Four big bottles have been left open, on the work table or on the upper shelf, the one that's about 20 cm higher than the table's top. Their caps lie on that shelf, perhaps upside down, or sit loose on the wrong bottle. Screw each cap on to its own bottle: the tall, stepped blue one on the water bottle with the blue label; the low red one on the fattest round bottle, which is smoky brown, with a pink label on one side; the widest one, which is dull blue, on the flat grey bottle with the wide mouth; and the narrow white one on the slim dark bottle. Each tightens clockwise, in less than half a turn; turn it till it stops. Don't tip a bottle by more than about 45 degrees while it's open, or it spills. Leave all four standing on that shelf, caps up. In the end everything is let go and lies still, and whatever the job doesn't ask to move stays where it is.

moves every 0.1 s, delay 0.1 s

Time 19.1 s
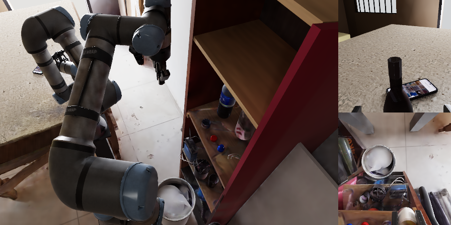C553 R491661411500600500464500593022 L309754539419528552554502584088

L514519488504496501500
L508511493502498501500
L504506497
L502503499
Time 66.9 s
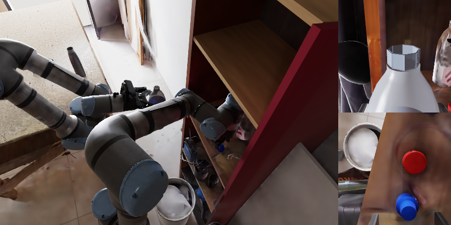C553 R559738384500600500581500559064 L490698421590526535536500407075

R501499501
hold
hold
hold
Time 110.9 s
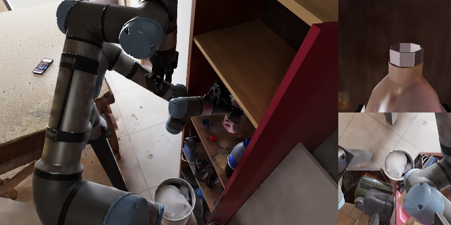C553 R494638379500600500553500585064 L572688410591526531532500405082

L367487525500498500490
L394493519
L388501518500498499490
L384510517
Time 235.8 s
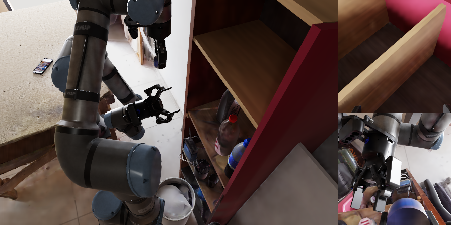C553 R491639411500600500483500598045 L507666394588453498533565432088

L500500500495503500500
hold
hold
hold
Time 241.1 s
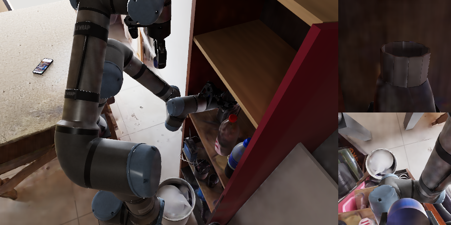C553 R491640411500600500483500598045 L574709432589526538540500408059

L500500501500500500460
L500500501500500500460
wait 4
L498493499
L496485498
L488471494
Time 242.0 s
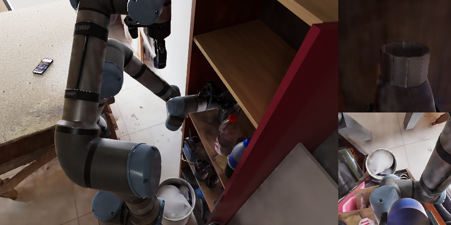C553 R491640411500600500483500598045 L574709433589526538540500408059

L479458491
L476458488
L474461488
L480472491
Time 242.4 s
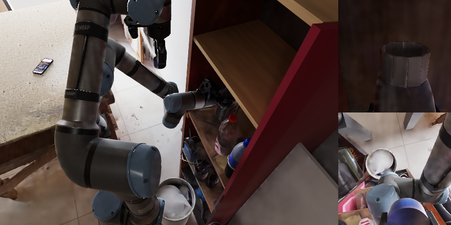C553 R491640411500600500483500598045 L570700431589526538540500408059

L487482494
L492489496
L496494497
L498496498
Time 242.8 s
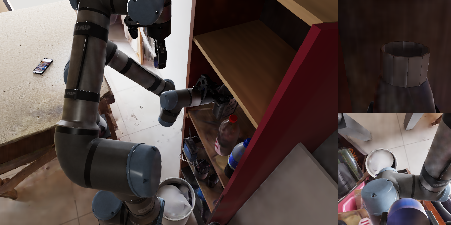C553 R491640411500600500483500598045 L567696429589526538540500408058

L499497498
L499498499
hold
hold
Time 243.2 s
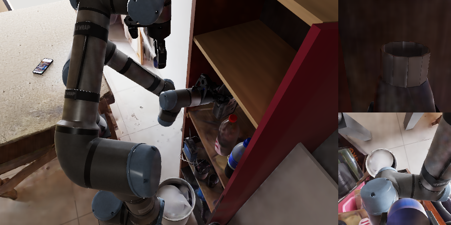C553 R491640411500600500483500598045 L566695429589526538540500408058

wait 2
L495498499
L479493497
L454487494
L425482490500501500490
L396481487
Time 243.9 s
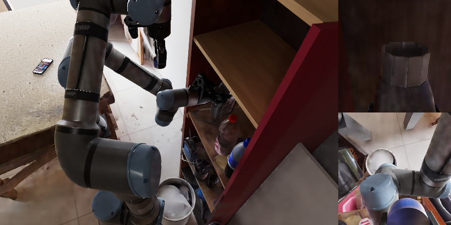C553 R491640411500600500483500598045 L557692428589526538539500408058

L373485486500502500490
L396491489
L387499489
L382509489500502500490
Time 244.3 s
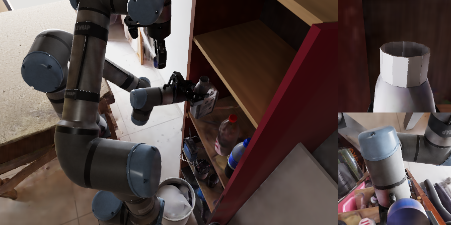C553 R491640411500600500483500598045 L533689425589526537538500408058

L375518489
L401518492
L407523493
L421525494501501500490
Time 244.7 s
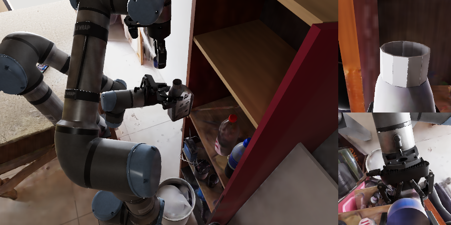C553 R491640411500600500483500598045 L506692422590526536537499407058

L437522496
L456517497
L474510499
L486506499
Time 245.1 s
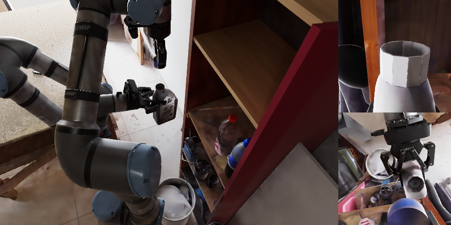C553 R491640411500600500483500598045 L491697421590526535537500407058

L494503500
L497501500
hold
hold
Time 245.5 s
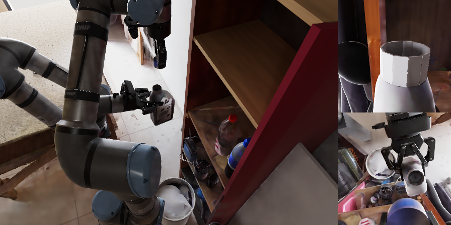C553 R491640411500600500483500598045 L490698421590526535537500407058

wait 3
L501500499498500500490
L501500498497500500490
L502500497495500499490
L502499497495500499490
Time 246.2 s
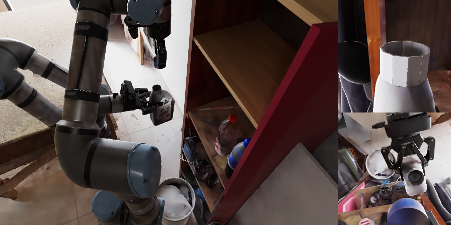C553 R491640411500600500483500598045 L490698421590526535536499407058

L501499497496500499490
L501499498497500499490
hold
hold
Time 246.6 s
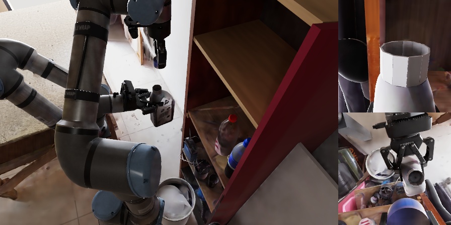C553 R491640411500600500483500598045 L490698420590527534536496407058

hold
hold
hold
R499507503
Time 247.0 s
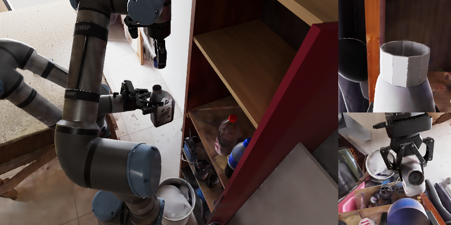C553 R491640411500600500483500598045 L490698420590527534536495407058

R496524510500496500490
R492549517500492500490
R487574522500487500490
R484592522500484500490
R483597518500483500490
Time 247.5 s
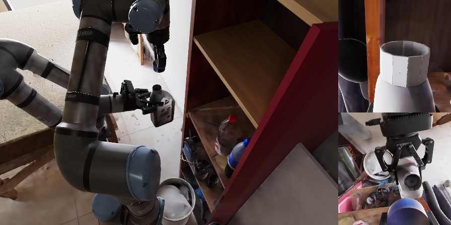C553 R488655416500600500474500597045 L490698420590526534536495407058

R485583512500486500490
R489559507500490500490
R493536503500494500490
R496520501500497500490
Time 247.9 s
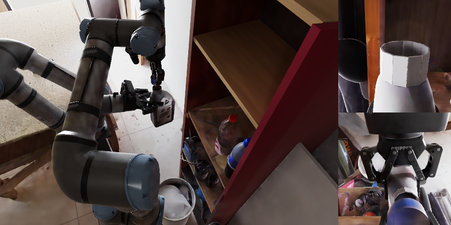C553 R486670418500600500465500594045 L490698420590526534536495407058

R498510500
R499504500
hold
R500497500
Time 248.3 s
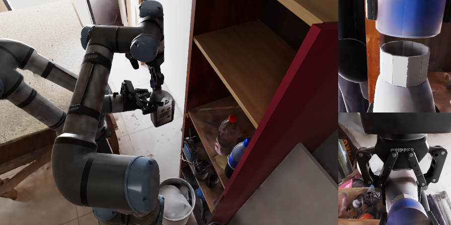C553 R485674418500600500464500593045 L490698420590526534536495407058

R500496500
R500496500
R500496500
R500498500
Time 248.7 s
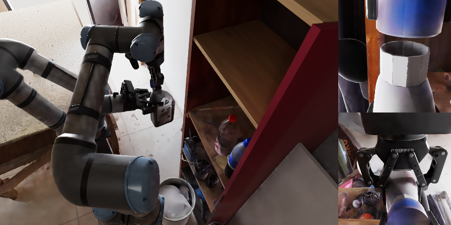C553 R485673418500600500464500593045 L490698420590526534536495407058

hold
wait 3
R502505501
R503508501
R503508501
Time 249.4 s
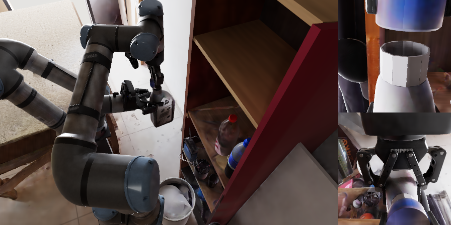C553 R485673418500600500464500593045 L490698420590526534536495407058

R503509501
R503510501
R503509501
R503510501
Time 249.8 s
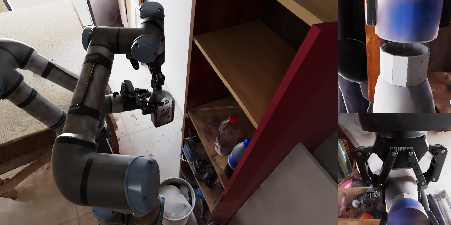C553 R486675418500600500464500593045 L490698420590526534536495407058

R502510500
R501509500
R501509500
R501508500
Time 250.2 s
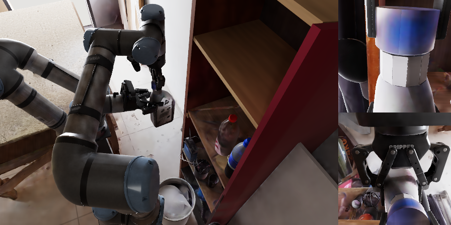C553 R486677419500600500464500593045 L490698420590526534536495407058

R501507500
R500506499
R500505499
R500504499
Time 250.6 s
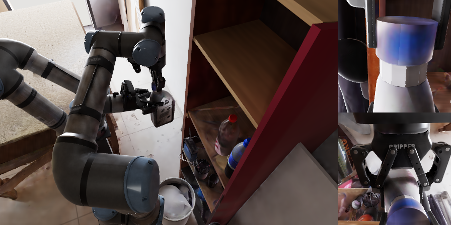C553 R486679419500600499464501593045 L490698420590526534537495407058

R500504499
R500503499
R500503499
R500503500
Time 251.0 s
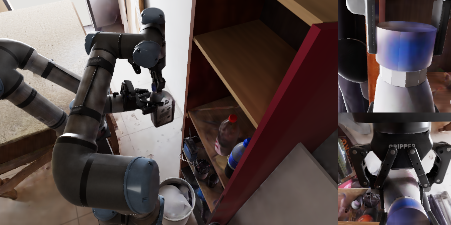C553 R486680419500600499464500593045 L490698420590526534536495407058

R500504500
R500504500
R500504500
R500504499
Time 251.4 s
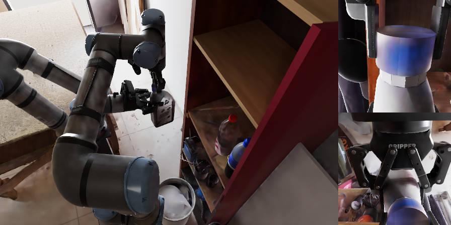C553 R486681419500600499464501593045 L490698420590526534536495407058

R500504499
R500503499
R500502499
R500502499
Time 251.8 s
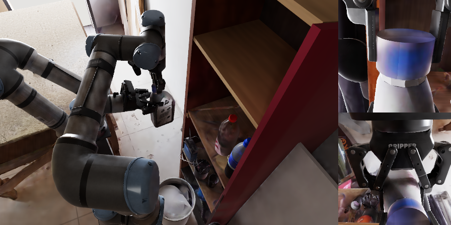C553 R486681419500600500464500593045 L490698420590527534536495407057

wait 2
R500502499
R500503499
R500503499
R500503499500510500490
R500503499500521500490
R500502499500532500490
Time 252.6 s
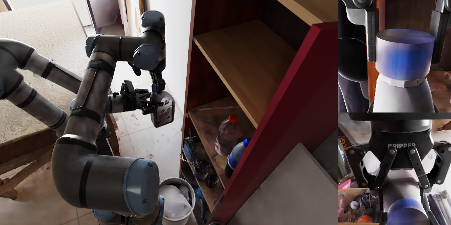C553 R486682419500600500468500595045 L490698420590527534536495407057

R500501499500539500490
R500501499500543500490
R500501499500544500490
R500501499500545500490
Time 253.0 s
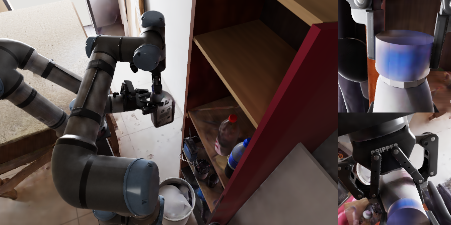C553 R486682419500600500505500600045 L490698420590527534536495407057

R500501499500545500490
R500501499500546500490
R500501499500546500490
R500501499500546500490
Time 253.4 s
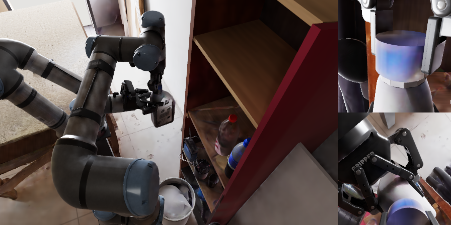C553 R486682419500600500537500593045 L490698420590526534536495407057

R500501499499546500490
R500501499499546500490
R500501499499546500490
R500501499500546500490
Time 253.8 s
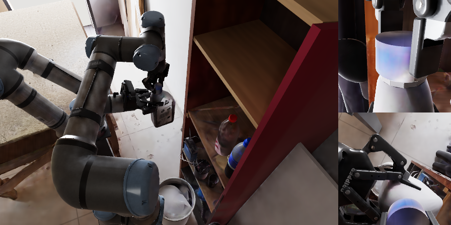C553 R486682419500600500573500568045 L490698420590526534536495407057

R500501499500545500490
R500501499500545500490
R500501499500545500490
R500501499500546500490 L500503500
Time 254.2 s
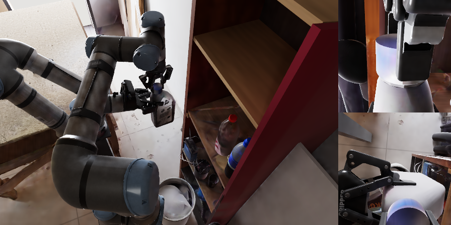C553 R486682419500600500591500541045 L490697420590526534536495407057

R500501499500546500490 L500503500
R500502499500546500490 L500503500
R500502499500546500490 L499502500
R500503499500546500490
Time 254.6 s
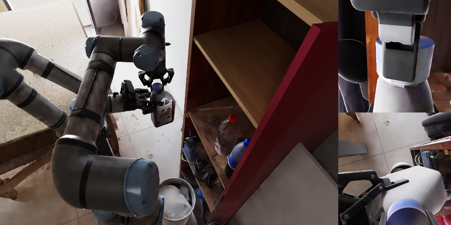C553 R486682419500600500600500503045 L490698420590526534536495407057

R500503499500546500490
R500500500500500500490
R500500500500500500490
R500499500500491500490
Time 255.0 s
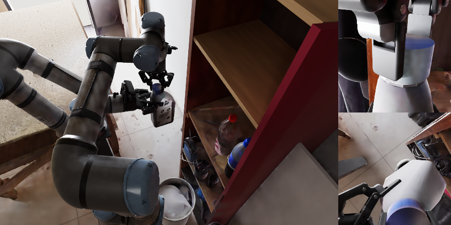C553 R486683419500600500598500478045 L490698420590527534536495407057

R500499500500493500490
R500500500500496500490
hold
hold
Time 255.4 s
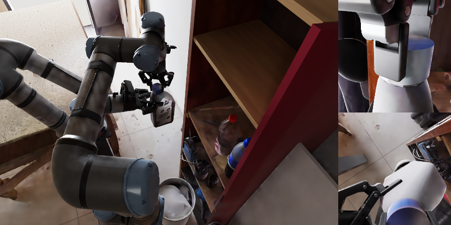C553 R486683419500600500599500484045 L490698420590526534536495407057

hold
hold
R500502500
R500503500
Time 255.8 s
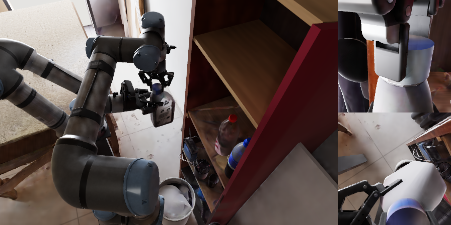C553 R486683419500600500599500484045 L490698420590526534536495407057

R500504500
R500504500
R500504500
R500503500
R500502500
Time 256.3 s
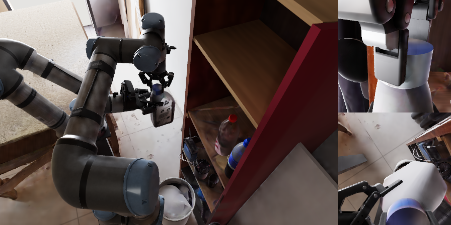C553 R486684419500600500599500484045 L490698420590527534536495407057

R500500500
hold
R500499499
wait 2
R500500499
hold
R500501500
R500501500500511500490
R500501500500521500490
R500501500500532500490
